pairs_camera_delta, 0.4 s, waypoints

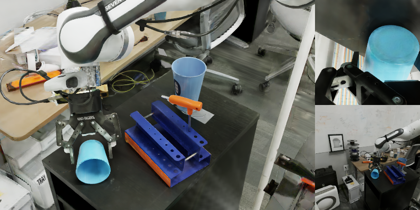R -153 129 927, 11 99 8, 98 -12 14, 84. Camera 735, 0 -76 -65

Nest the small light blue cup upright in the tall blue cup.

position x=+0 y=+1 z=-3 rotation rx=+0.5 ry=+0.2 rz=+0.0 grip=+4
